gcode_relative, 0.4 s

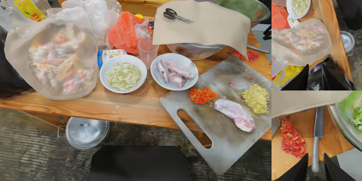R 657 -500 74, 23 30 -93, 90 -44 8, 29. L 387 352 212, 33 -41 -85, -79 36 -49, 24. Base. Camera 218 25 380, 50 0 -87, 1 -100 0

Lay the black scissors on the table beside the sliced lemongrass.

T1 G91 G1 X-3.7 Y22.4 Z35.2 A0.4 B0.3 C-0.9 S37.4
T2 G91 G1 X0.0 Y0.0 Z0.0 A0.0 B0.0 C0.0 S25.7
